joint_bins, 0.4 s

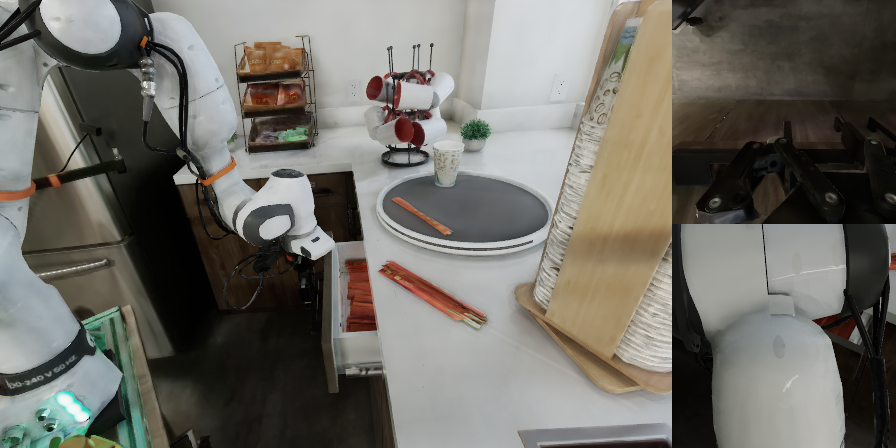R joints -2 28 0 -138 -3 168 37, 486 -7 -128, 2 -1 -100, 59 81 0, 53. Camera 194 -595 456, 48 72 -50, 80 -59 -8

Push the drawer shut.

118 139 128 147 128 131 119 156
